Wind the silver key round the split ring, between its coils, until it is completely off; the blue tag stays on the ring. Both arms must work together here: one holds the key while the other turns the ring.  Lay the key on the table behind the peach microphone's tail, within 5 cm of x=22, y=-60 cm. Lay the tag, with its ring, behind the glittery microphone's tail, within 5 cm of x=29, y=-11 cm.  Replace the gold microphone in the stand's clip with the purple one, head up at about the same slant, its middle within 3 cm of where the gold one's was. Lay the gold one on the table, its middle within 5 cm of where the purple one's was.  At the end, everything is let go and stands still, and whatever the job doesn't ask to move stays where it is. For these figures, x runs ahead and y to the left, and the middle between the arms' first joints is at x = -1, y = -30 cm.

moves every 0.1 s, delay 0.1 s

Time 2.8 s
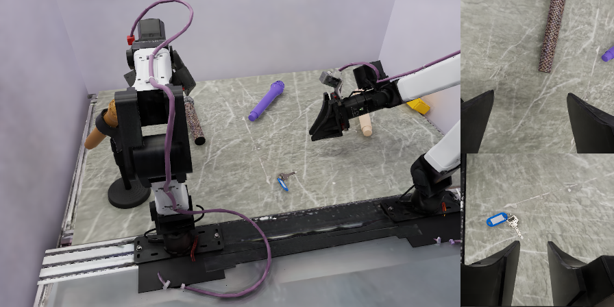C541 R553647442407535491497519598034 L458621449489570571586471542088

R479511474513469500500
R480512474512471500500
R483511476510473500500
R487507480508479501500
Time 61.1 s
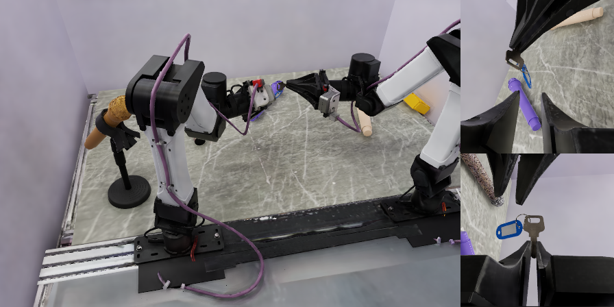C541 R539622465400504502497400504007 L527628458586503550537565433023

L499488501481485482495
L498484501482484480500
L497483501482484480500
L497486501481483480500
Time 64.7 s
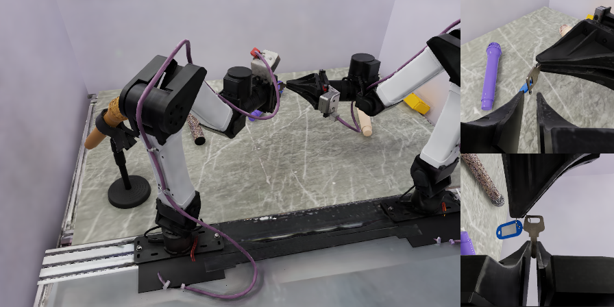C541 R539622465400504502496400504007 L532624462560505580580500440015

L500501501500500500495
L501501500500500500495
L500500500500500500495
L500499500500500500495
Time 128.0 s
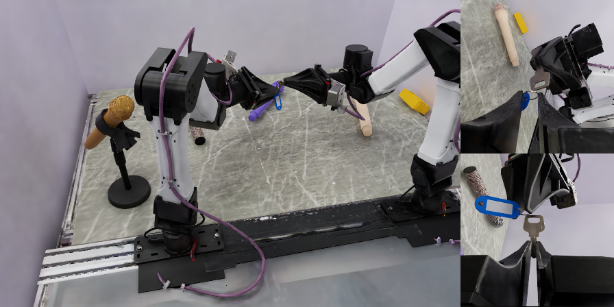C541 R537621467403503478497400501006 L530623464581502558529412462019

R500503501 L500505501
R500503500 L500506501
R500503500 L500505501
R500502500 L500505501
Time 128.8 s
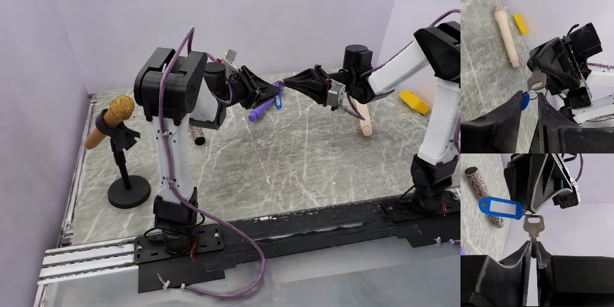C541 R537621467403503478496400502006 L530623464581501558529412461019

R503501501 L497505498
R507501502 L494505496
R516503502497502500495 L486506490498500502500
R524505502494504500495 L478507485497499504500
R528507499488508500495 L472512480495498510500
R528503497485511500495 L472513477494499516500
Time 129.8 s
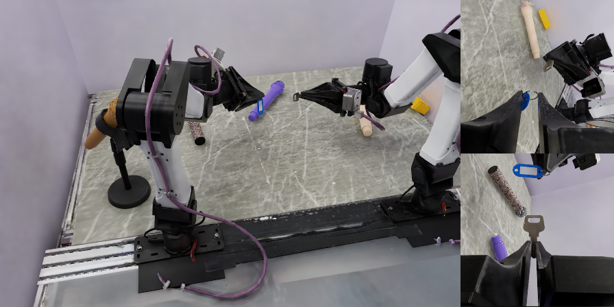C541 R551630464401503490494404527006 L517625459575520563548419468019

R528504503479520500495 L469531481487496528500
R529508503478520500495 L468530481488496528500
R529510504477520499495 L466529480488496528500
R530512504476520499495 L465528480488495528500
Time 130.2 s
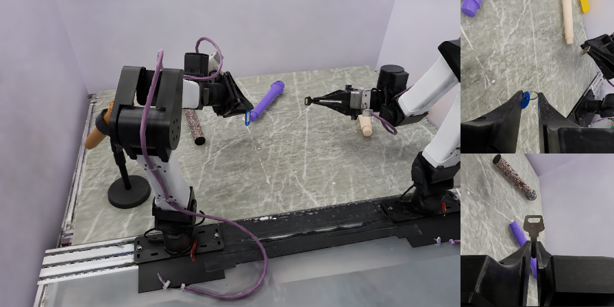C541 R559633462400504505499411545006 L510632455565544562569431477019

R530514503475520499495 L465527480488495528500
R530518501474520499495 L465525480489495528500
R530521500473520498495 L465523480489495528500
R530522499472519498495 L465522480490495528500
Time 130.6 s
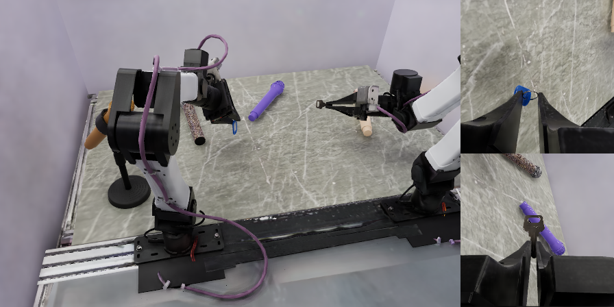C541 R568636461403508521507421561006 L501639451547565560585449487019

R531523499472519498495 L465520480490495528500
R531525497471519498495 L466518480490496528500
R531527495470519498495 L467517481491496528500
R531528494470519498495 L466517482491496527500
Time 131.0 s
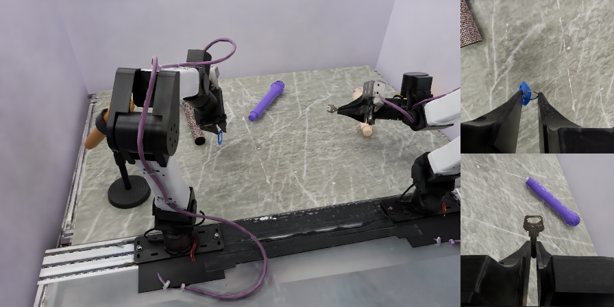C541 R577640460408516535517436575006 L491644447525580555596473495019

R531528493471519499495 L470523486491496524500
R531527493471519499495 L474526491492496521500
R531524493472519499495 L482533501494497515500
R530521494473518498495 L489538507496498510500
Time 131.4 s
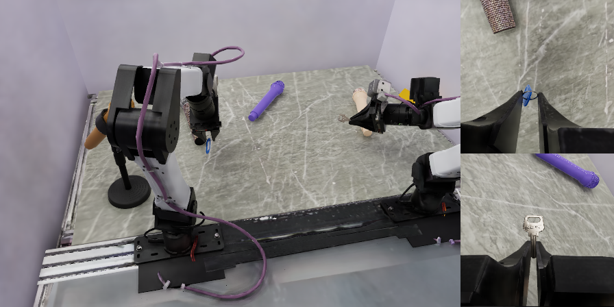C541 R586647458415528545530456584006 L484650445506586550600494500019

R530517496474518498495 L494539513498499505500
R530513498476518498495 L497539516
R531512497477518498495 L498534518
R531514496476518498495 L500530518
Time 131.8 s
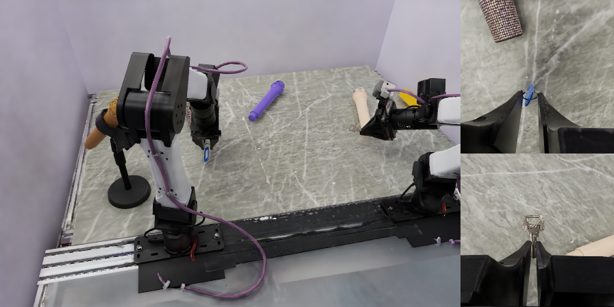C541 R595654455424541550544476587006 L483660449500588547600500500019

R530514496477517498495 L498528509
R528513497479515498495 L497521505
R520508499485511498495 L496513502
R515507501490508498495 L497510499
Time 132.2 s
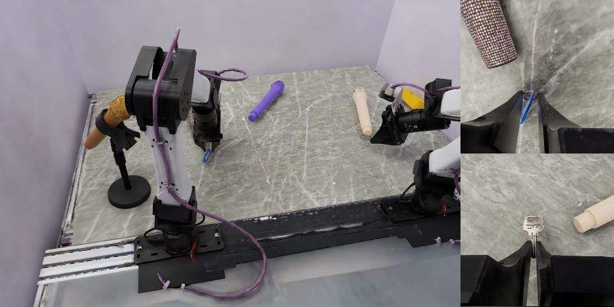C541 R603659453432554550557496582006 L483665453500588548600500499019

R511507504495506498495 L497510496
R510506506497505498495 L497511494
R508506507499504498495 L497511493497499500500
R506506508501503499495 L497511493497499500500
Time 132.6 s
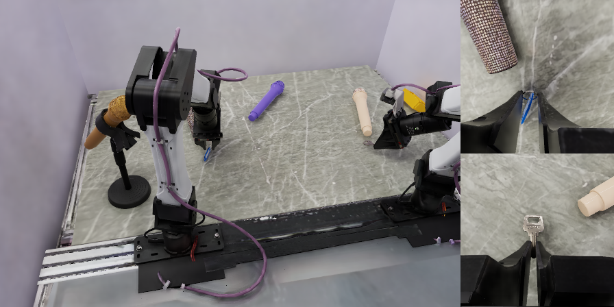C541 R605663451435559548561502579006 L483665454501587550600500499019

R505507508502503499495 L497510493497499500500
R505508507 L498506495
R504506507 L499502498
R505504508
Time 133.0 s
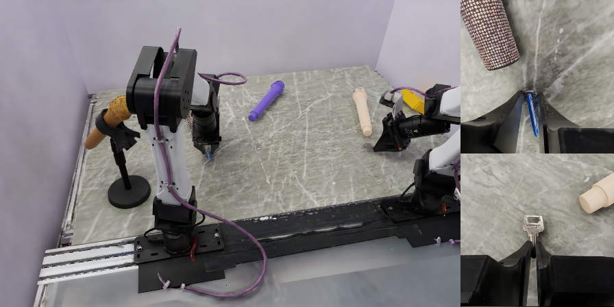C541 R606665451435559548561503579006 L482668453500588547600500500019

R504505508
R504504507
R504502506
R504500506
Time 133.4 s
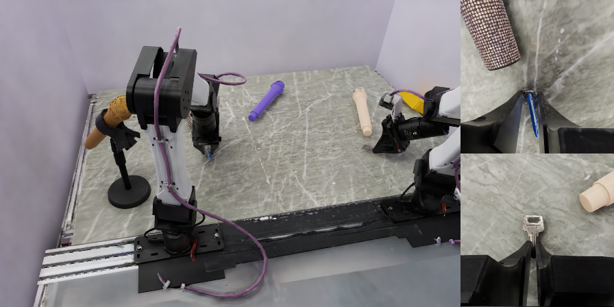C541 R606667451436559548561502579006 L482668453500588548600500500019

R504499506
R504499506
R503499505
R503499505
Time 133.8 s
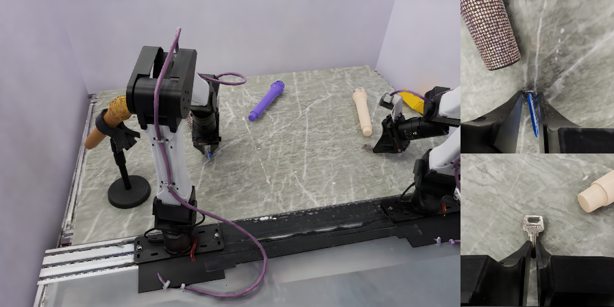C541 R606667452436559549562501579006 L482668453500588548600500500019

R502500503
R501500502
hold
hold
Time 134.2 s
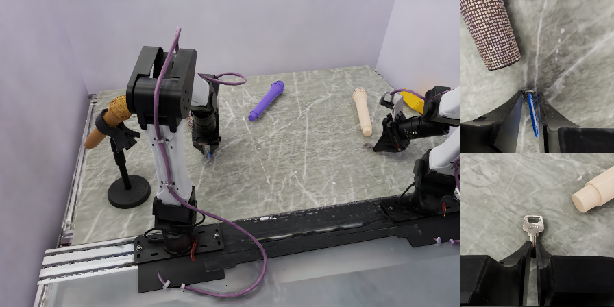C541 R607667453437559551563501578006 L482668453500588548600500500019

hold
hold
R500500499499499500540 L500500500500500500536
R500500499500499500540 L500500500500500500536
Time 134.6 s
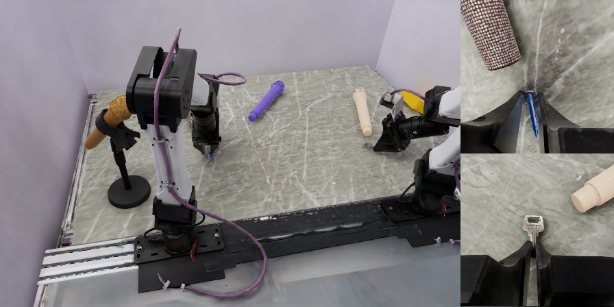C541 R607667453437559551563501578009 L482668453500588547600500500023

R500500500500499500540 L500499500500500500528
R500499500500499500525
R499499500500499500521
R500499500500499500512
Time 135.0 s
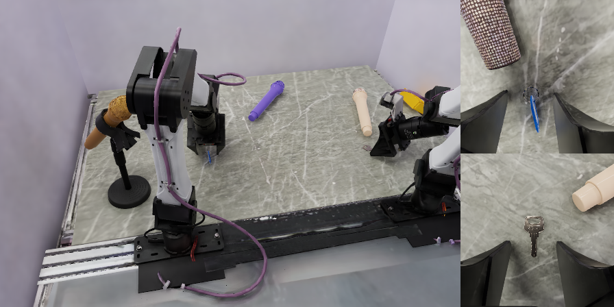C541 R607667453437559550563501577061 L482668452500588547600500500055

hold
hold
R500498501
R501493501 L501493500
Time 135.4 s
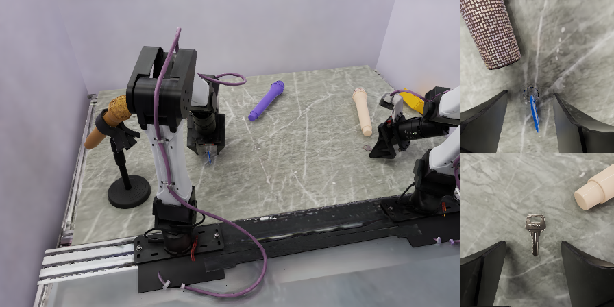C541 R607667452437560550563502578067 L482668452500588547600500500055

R501489501 L501488499
R504477499 L501473496
R506466497 L501457496
R502460499502502500500 L501444500504499499500
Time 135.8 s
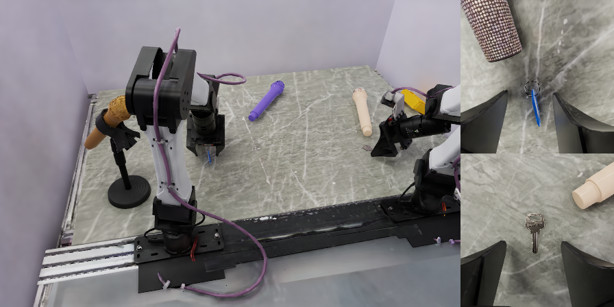C541 R608664452438560550563502577067 L482667450499589545600501500055

R494460499501502501500 L501440502504498499500
R479471506499506503500 L496449508503493498500
R469480515497510503500 L491458514503489497500
R473488518496513503500 L489470515502488497500
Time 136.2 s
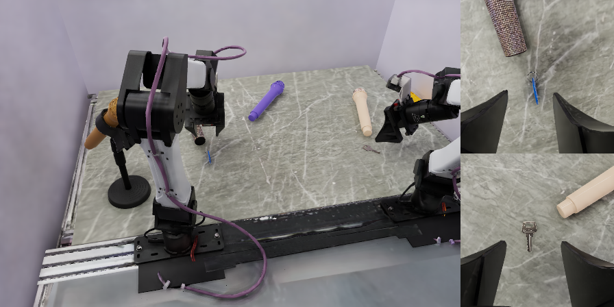C541 R606653454439559553564497577067 L482649453500586551600499503055

R477489529499518502500 L485472517504486497500
R479488536501523502500 L483473519504485496500
R476487539503522501500 L482474521505484496500
R474485543504523502500 L478471521506483495500
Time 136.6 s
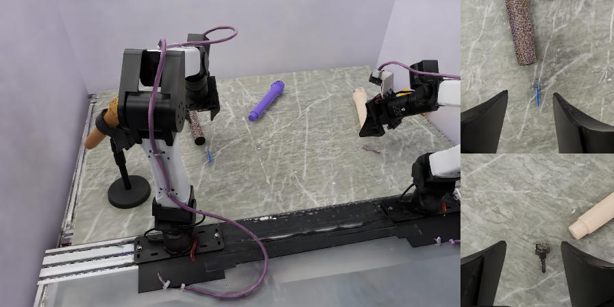C541 R596652458443562554569501572067 L477641458496584555599494515055

R476480548506525502500 L476470517507483495500
R476476549508525503500 L476470514507483495500
R473474550509525503500 L474467511507483496500
R472474549510525504500 L474464508508483496500
